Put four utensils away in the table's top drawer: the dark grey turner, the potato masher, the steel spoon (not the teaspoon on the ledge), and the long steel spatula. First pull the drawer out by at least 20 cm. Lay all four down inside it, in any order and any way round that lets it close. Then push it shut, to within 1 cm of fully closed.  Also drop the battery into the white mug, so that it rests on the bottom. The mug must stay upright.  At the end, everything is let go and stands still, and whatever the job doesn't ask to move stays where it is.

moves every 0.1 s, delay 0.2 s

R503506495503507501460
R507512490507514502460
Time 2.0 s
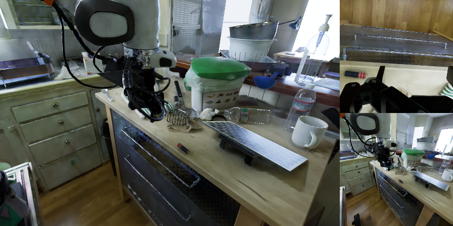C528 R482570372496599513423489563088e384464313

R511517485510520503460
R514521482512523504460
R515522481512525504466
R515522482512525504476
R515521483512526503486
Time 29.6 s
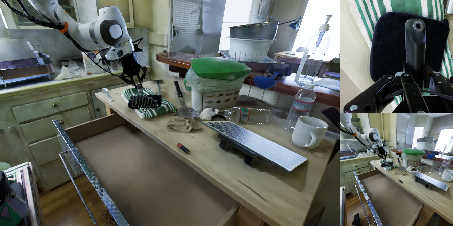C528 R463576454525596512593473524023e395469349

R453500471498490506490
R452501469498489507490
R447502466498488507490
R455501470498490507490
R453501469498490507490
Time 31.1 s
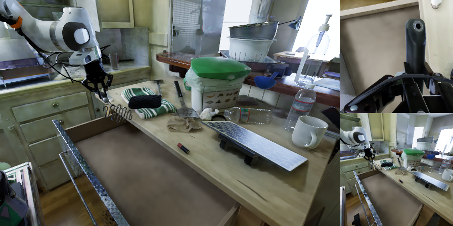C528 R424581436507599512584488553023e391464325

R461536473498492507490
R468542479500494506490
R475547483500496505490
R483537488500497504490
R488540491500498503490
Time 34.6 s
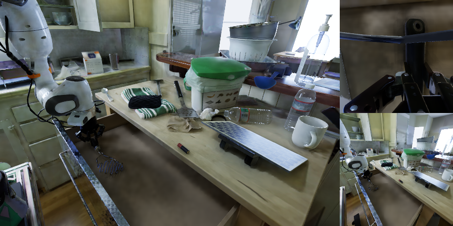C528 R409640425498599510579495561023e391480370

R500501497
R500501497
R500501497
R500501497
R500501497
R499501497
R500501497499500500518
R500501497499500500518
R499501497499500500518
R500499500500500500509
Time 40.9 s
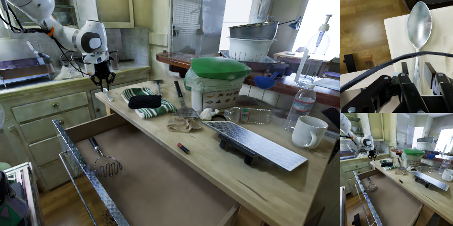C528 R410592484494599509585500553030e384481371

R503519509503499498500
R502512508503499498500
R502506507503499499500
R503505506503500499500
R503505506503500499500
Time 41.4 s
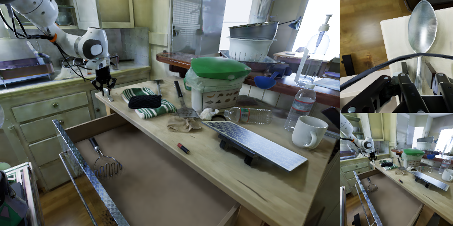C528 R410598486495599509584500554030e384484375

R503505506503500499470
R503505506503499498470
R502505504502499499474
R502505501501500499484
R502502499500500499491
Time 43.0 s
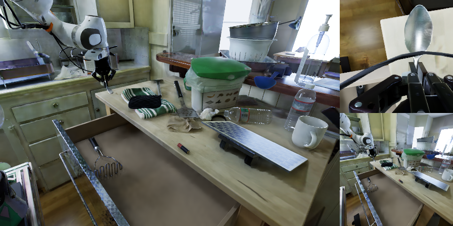C528 R412585484495599514583497555009e385478367

R497493480497501498491
R498492482497501498491
R498491485
R498492489
R500494493
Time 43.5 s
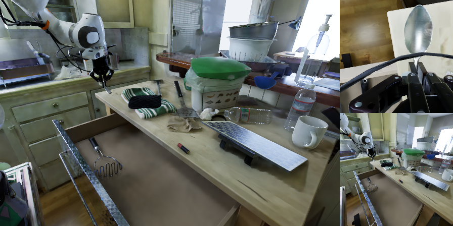C528 R411583480496599512584497555009e385475364

R501498497
hold
R501503502
R500503503
R500502504
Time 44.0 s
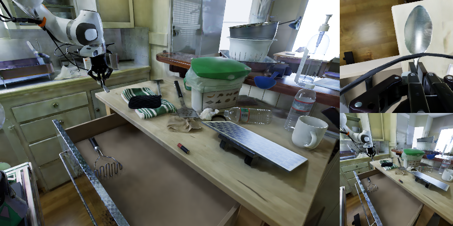C528 R411581477496599512584498554008e385474360

R500502504
R501502504
R501502504
R501502504
R501501504
R501501504
R501500504
R501499504
R501499503
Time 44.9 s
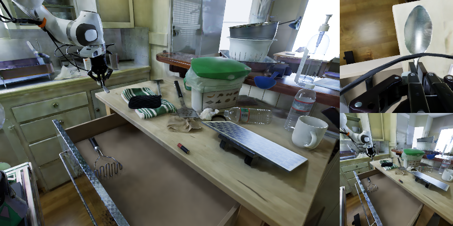C528 R410582477496599511584498554008e385474361

R501499502
hold
hold
hold
hold
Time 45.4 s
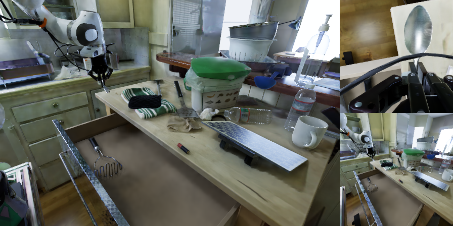C528 R411582478496599511584497554008e385474361

R501502484500499500492
R503504470501498500492
R503504468
R503502457502496499492
R502500450503494499492
R501499443503493499492
R498498450504494500492
R498498448504493500492
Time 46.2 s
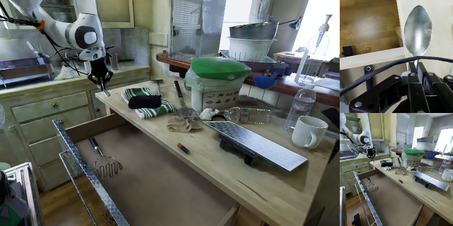C528 R413585469498599510583496555008e386472356

R498500446504493500492
R499502441504492499492
R498501450504493500492
R498505450505493500492
R498510451505492500492
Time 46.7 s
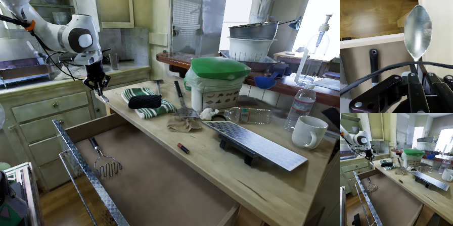C528 R415586453499599510581495559008e389467344

R500515447505491499492
R499513456504492499492
R498520462504494500492
R498527468504495501492
R500536469504496501492
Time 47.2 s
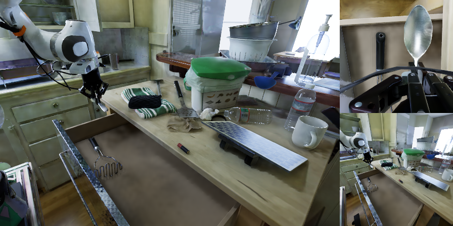C528 R416591439500599512577492563008e391465334

R500530475503497501492
R501535482503497501492
R501540490503498501492
R502547494502498501492
R501539496
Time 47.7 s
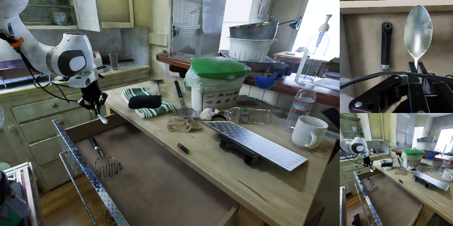C528 R417601431499599514576491565008e392465335

R503541498
R504543500
R505540501502498499492
R508544505501498498492
R512546507501498498492
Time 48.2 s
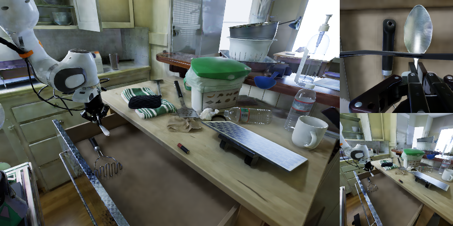C528 R418616430497599514576493565008e389469348

R514544508501498498492
R514541506
R511536505
R508530503
R506522502
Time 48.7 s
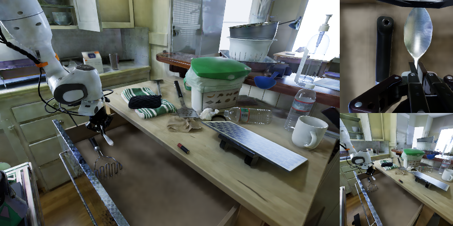C528 R420631431498599515576492565008e389476364

R505517501
R505513500
R505511499
R505508499
R505507498
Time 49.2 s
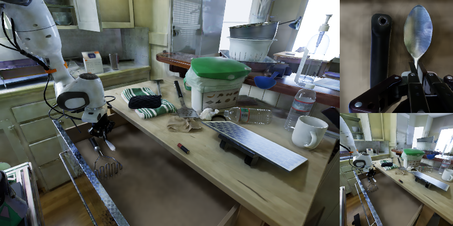C528 R420639432497599514575493565008e393481371

R505508498
R504509498
R504508497
R505505497
R505502497
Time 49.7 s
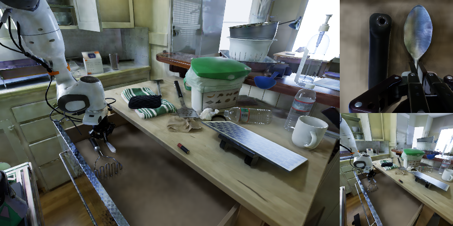C528 R420642433497599515575492565008e395483374

R505500497
R505499497
R504499497
R503499496
R502500496
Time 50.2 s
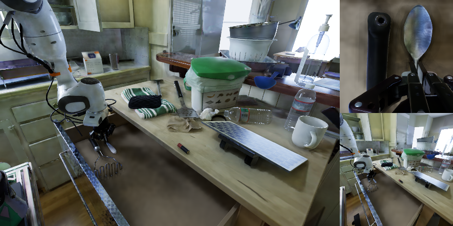C528 R421643433498599515575492565008e396484375

R501500497
R500500497
R499500497
R499499497
R499499498
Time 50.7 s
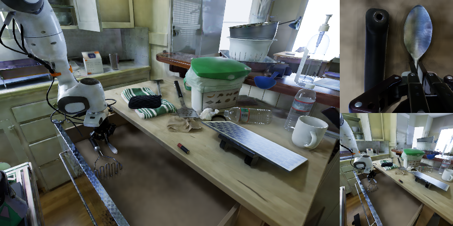C528 R422643433499599516575490566008e396485375

hold
hold
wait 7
R500498500500500500517
R500498500500500500517
R500498500500500500517
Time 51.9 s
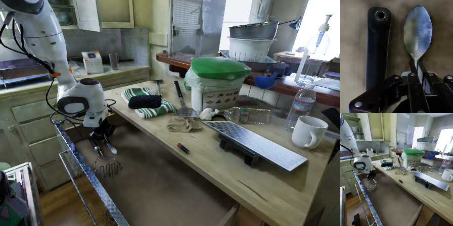C528 R421643432499599515574491566009e396485375

R500499499499500500507
R497485497
R495470495
R489453492
R483440489
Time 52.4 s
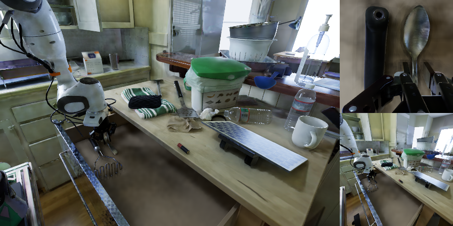C528 R422641432500599516574489566026e395483373

R480435486
R479435482500501503500
R482437481500502503518
R485440481500504504518
R491436482500507503515
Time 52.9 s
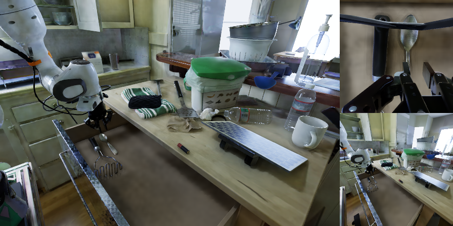C528 R420622431502599516574488567028e388472356

R496430484501509503505
R508425490502512502500
R520421495503514501500
R531436504503514500500
R538451512502513498500
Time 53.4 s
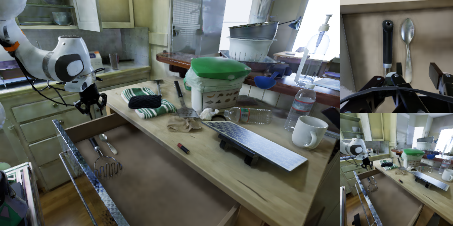C528 R418599428501598517579489560044e394465329

R543466519500512498500
R536481517498509497500
R538489521497508497500
R542496525497509497500
R549498530497510498500
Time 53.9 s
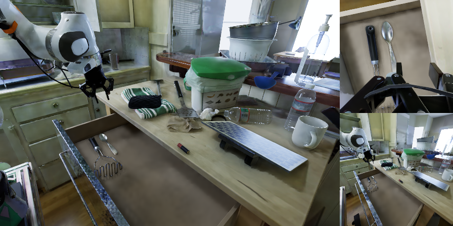C528 R427582431503597523586486548044e395465316

R543501527497508498500
R544502529497507498500
R545502531497507498500
R548501534498507498500
R542501530498505498500
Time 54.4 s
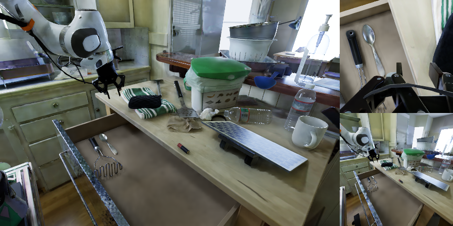C528 R439580438506597524591485539044e395465325

R542502531498505498500
R544502532498505498500
R548501535498506498500
R542501529497505498500
R543502530497505498500
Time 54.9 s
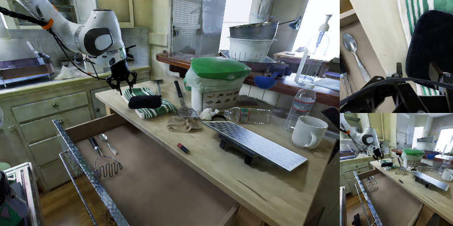C528 R452579447508596525594484531044e395466337

R544502532497506498500
R548502534498506498500
R541503530497505499500
R542504531497505499500
R542504533498506499500
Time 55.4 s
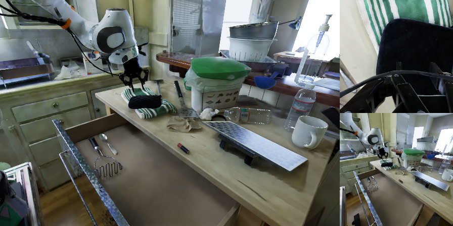C528 R465577455511596526596483523044e395469349

R546504536499506499500
R538505532498505499500
R538507533498503499500
R539508535498503499500e519531542
R542508538498503500500
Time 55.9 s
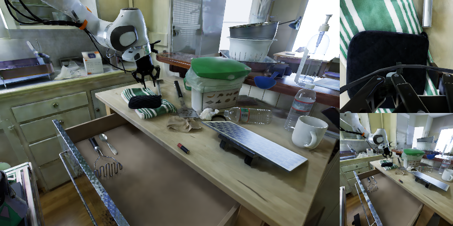C528 R478576463515596526597481514044e397475360

R536508533
R537510534498502501500
R538511537
R541511540498501501500
R534512534
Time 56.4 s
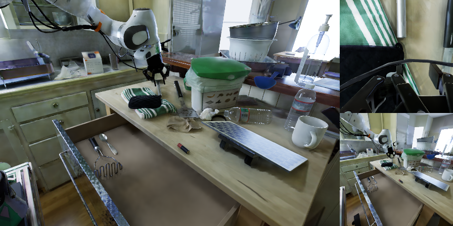C528 R490575471517595525598480510044e402482369

R536514535498501500500
R537516537
R536516537499501501500
R537520538
R537525538499502501500
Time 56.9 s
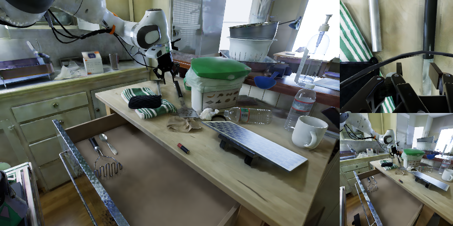C528 R503575479518595525598480507044e409492378

R529533534
R520540530
R511541525
R506539521
R503534518
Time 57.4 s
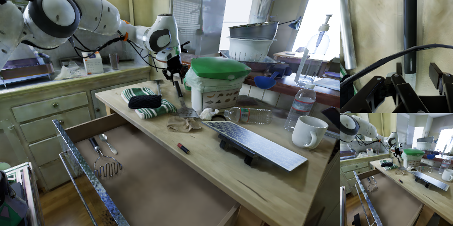C528 R514580487519595524598479505044e418506384

R503531516
R502529514
R502528513
R501526513
R500522512
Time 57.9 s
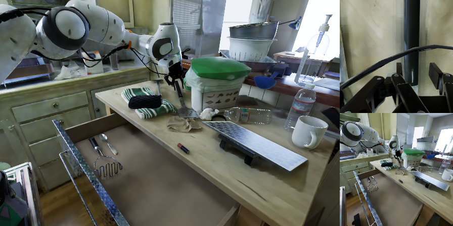C528 R516588490520595523598479506044e421514387

R499522511
R499522510
R498523510
R499524510
R498521510
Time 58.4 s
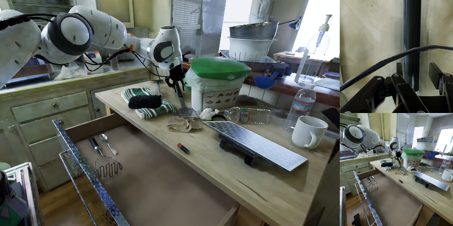C528 R517591491520595523597478506044e422517388

R498519509
R497516509
R496515508
R496515508
R496515507
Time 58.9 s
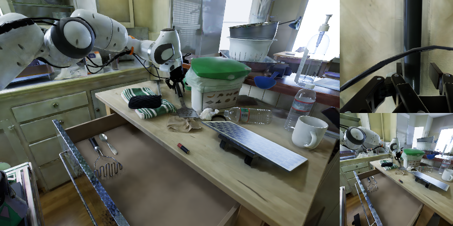C528 R517593492520595523597478506044e423520388

R497513507
R499507507
R500500506
R499500504
R499500502
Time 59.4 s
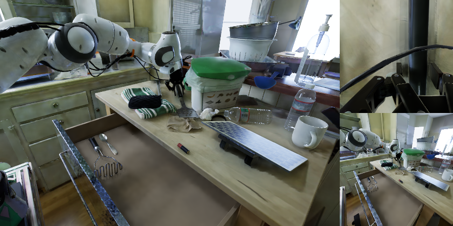C528 R516597493518596523598481505044e424523389

hold
hold
hold
hold
R499500499500500500460
R499500499500500500460
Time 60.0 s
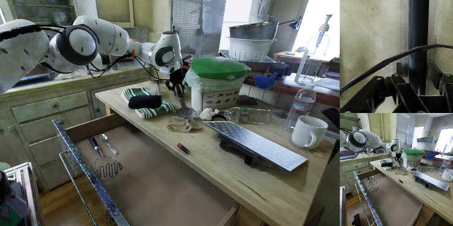C528 R516597494518596524598480506044e425524389

R499500498500500500460
R500500498500500500470
R500500498500500500474
R500500498500500500474
R496500496500500501474
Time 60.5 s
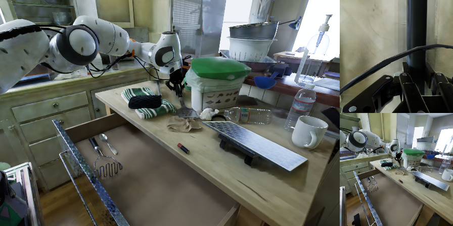C528 R516597494518596524598481506027e425524389

R492499494
R489499492500501502490
R485499490
R482499489499501503490
R480499489499501503490
R479493489
R479488488
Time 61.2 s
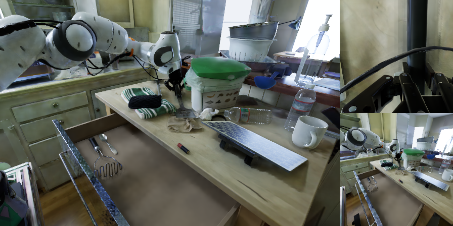C528 R514597493517596523598482504027e423520389

R479479489
R480471490
R480450491501499498490
R481432492501498496490
R482425491501498495490
